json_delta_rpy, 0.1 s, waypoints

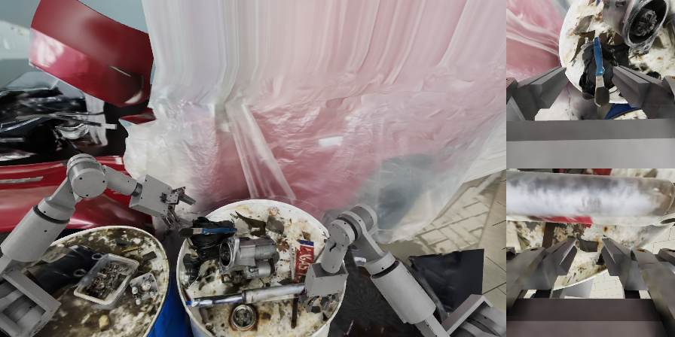R 459 -180 18, 2 1 -100, 14 -99 -1, 37. L 665 218 205, 35 -50 -79, -91 0 -41, 64. Base. Camera 102 2 786, 82 1 -58, 1 -100 -1

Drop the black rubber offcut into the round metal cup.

{"right": {"position": {"x": 0.6, "y": 0.1, "z": -2.8}, "rotation": {"roll": -0.1, "pitch": 0.1, "yaw": 0.5}, "grip": 0.53}, "left": {"position": {"x": -0.1, "y": 0.5, "z": -0.1}, "rotation": {"roll": 0.0, "pitch": -0.2, "yaw": -0.1}, "grip": 0.87}}
